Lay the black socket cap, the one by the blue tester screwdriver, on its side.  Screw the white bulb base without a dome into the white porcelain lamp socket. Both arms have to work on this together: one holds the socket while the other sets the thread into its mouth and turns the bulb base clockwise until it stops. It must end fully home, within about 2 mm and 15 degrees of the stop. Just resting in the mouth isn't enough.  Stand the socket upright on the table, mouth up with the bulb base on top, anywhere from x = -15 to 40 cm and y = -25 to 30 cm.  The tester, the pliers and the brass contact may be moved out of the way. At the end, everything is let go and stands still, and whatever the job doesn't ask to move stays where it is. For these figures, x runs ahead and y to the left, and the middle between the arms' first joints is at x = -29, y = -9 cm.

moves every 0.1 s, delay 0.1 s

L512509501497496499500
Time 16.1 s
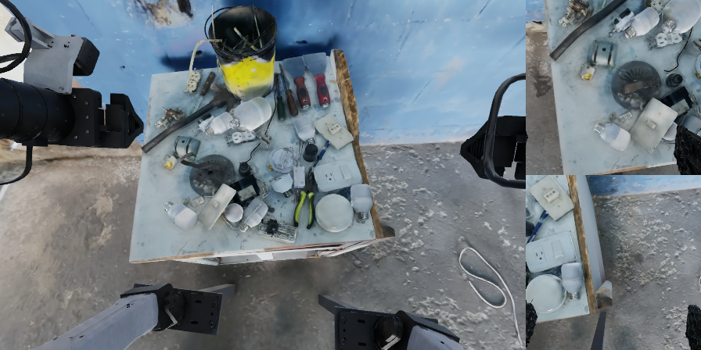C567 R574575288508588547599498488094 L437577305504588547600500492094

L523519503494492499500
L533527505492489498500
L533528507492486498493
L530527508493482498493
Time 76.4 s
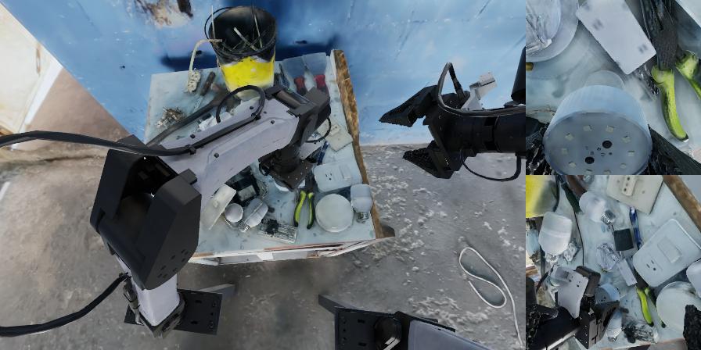C567 R555598308455579542561561450091 L505641303500600493574495433053

L491502497502498506500
L491502497502498506500
L491501496501498506500
L491501496501498506500
L490501496501498506500
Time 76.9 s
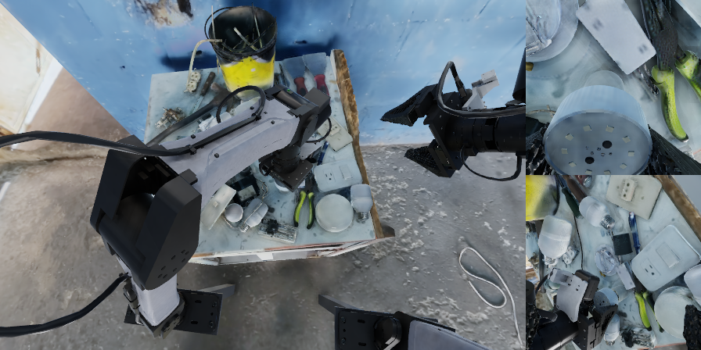C567 R555598309456579543562561451091 L505641303500600493574496433053

L491501497501498505500
L491501498501498505500
L491501498500498504500
L491501498500498504500
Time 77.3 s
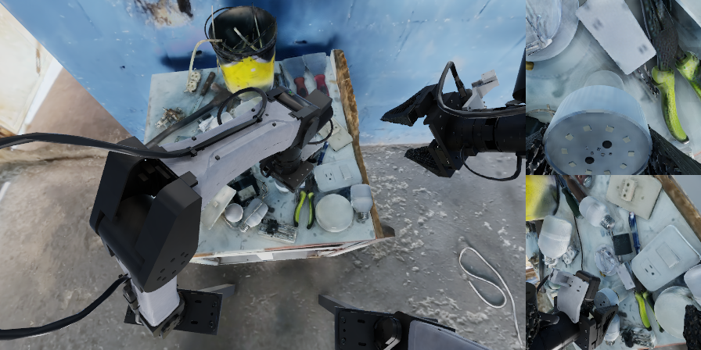C567 R555598309456579543562561451091 L505641302499600495574497433053

L491501498500498504500
L491501498500498504500
L495501499500498504500
L499501500500498504500
L499501500500499504525
L499501500499499504525
L498501500499499504516
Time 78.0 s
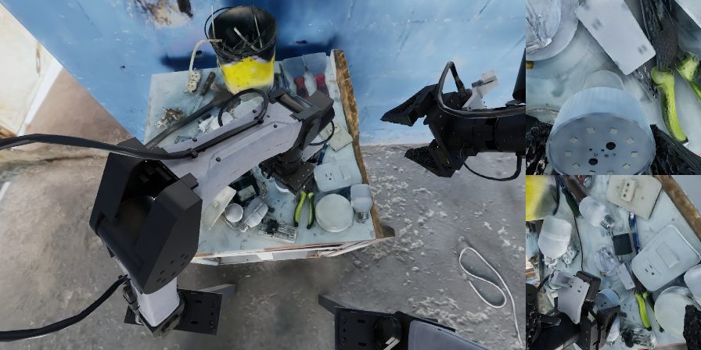C567 R555598309456579543562561451091 L506641302498600496575498434069

L498500501499499504500
L498499501499499503500
L498498501499499503500
L497483500
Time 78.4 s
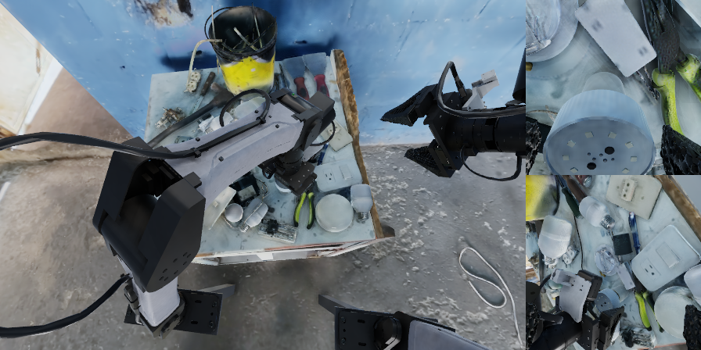C567 R555598309456579543562561451091 L506642303498600495575499434077

L496468498
L489456489503499498500
L481451479506500495500
L469446466511500491500
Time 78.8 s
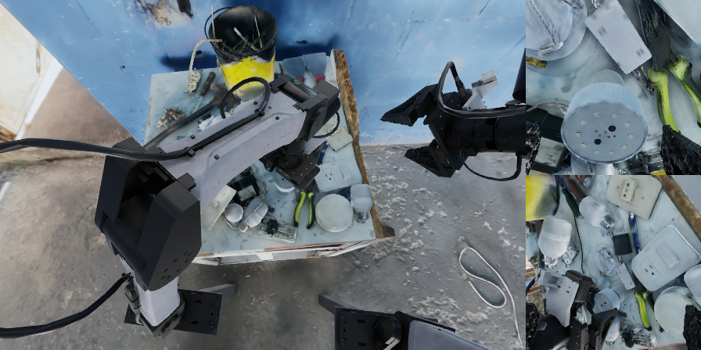C567 R555598309456579543562561451091 L506635303498600497576500434077

L465440461515500486500
L464442461518500483500
L469447467520500482500
L482466482515500486500
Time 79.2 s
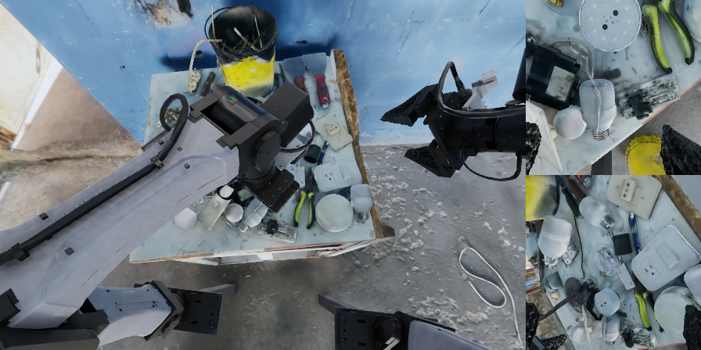C567 R555598309456579543562561451091 L493617289509599509575500434077

L494483495509500491500
L503497503505500496500
L504503505503500497500
L503503505503500497500
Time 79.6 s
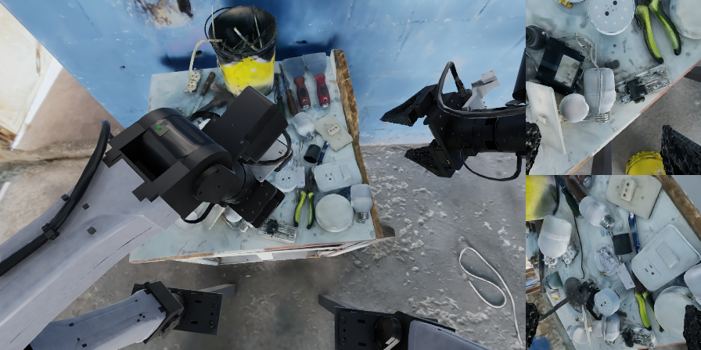C567 R555598309456579543562561451091 L490610285516597517575499434077

L503502505503500497500
L503500504502500497500
L503497503502500498500
L501497502
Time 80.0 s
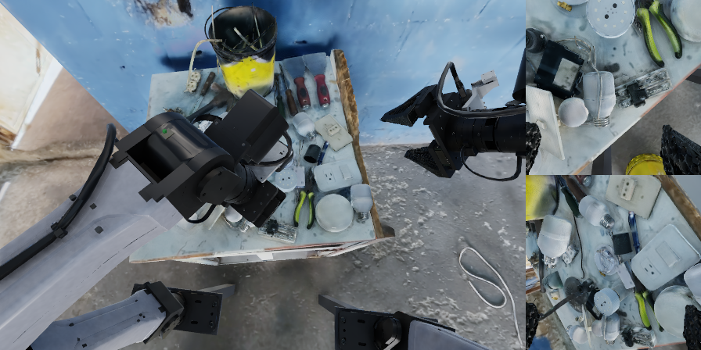C567 R555598309456579543562561451091 L491611286517597518575499434078

L500498500
L499498500
L500498499
L499498499
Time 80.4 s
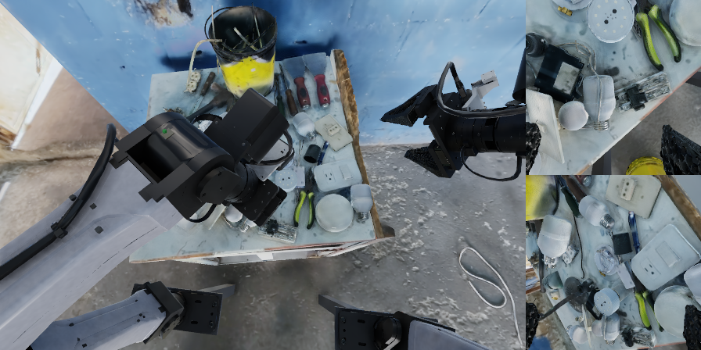C567 R555598309456579543562561451091 L491611287518597519575499434078

L499498499
L499498499
hold
hold
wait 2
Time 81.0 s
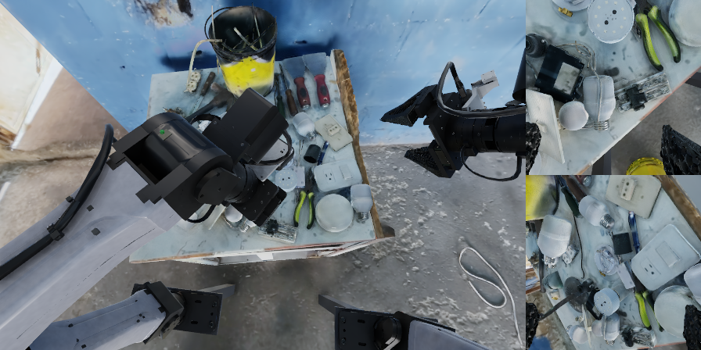C567 R555598309456579543562561451091 L491610287518596520575499434078

hold
hold
hold
hold
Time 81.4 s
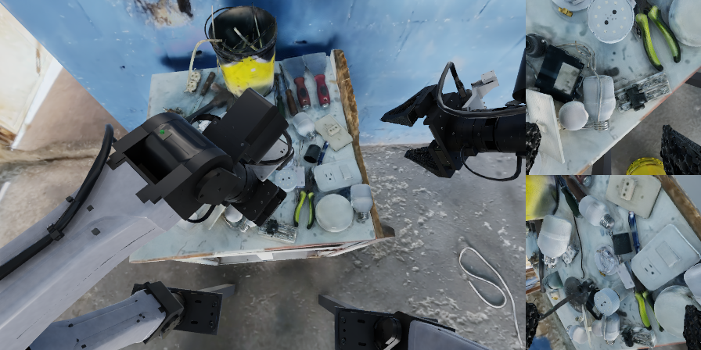C567 R555598309456579543562561451091 L491610287518596520575499434078

hold
hold
hold
hold
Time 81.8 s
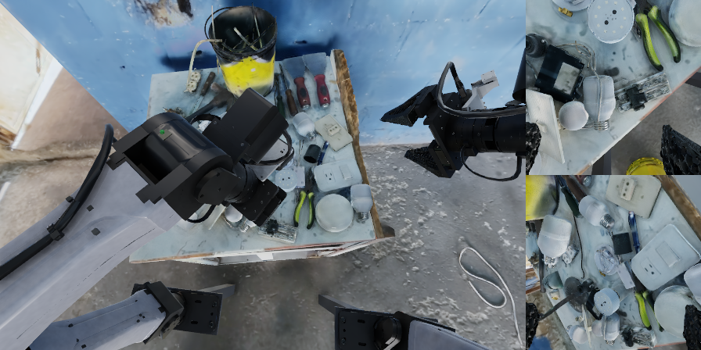C567 R555598309456579543562561451091 L491610287518596520575499434078

hold
hold
hold
hold
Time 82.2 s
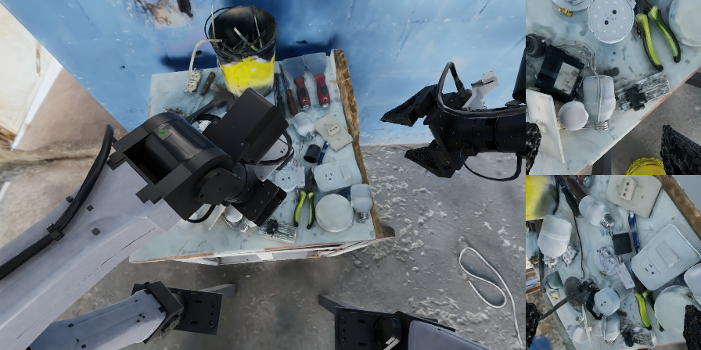C567 R555598309456579543562561451091 L491610287518596520575499434078

done
